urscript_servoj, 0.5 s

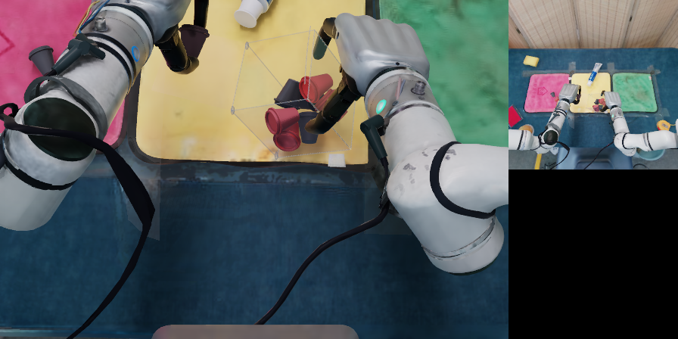R joints 65 -92 24 -106 0 77 -48, 431 -66 114, 6 59 -80, 99 -11 -1, 82, tips -13 80 140, -19 147 150, -26 80 94, -40 82 78, -56 82 70. L joints -71 -80 -24 -109 -2 68 55, 454 60 168, -1 -46 -89, 98 -17 8, 32, tips 12 95 124, 31 122 145, 28 79 83, 42 83 73, 66 79 80. Camera -7 1 851, 43 0 -90, 0 -100 0
servoj([1.1353, -1.6027, 0.4120, -1.8519, -0.0059, 1.3354, -0.8360]) # right
rq_move(50) # right
set_thumb([-0.013, 0.080, 0.140]) # right
set_index([-0.019, 0.147, 0.150]) # right
set_middle([-0.026, 0.080, 0.094]) # right
set_ring([-0.040, 0.082, 0.078]) # right
set_little([-0.056, 0.082, 0.070]) # right
servoj([-1.2380, -1.3924, -0.4129, -1.8960, -0.0366, 1.1913, 0.9528]) # left
rq_move(173) # left
set_thumb([0.012, 0.095, 0.124]) # left
set_index([0.031, 0.122, 0.145]) # left
set_middle([0.028, 0.079, 0.083]) # left
set_ring([0.042, 0.083, 0.073]) # left
set_little([0.066, 0.079, 0.080]) # left

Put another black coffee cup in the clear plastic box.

rq_move(81) # right
set_thumb([-0.013, 0.080, 0.141]) # right
servoj([-1.2713, -1.5524, -0.3881, -1.7701, 0.1285, 1.0972, 0.9302]) # left
rq_move(255) # left
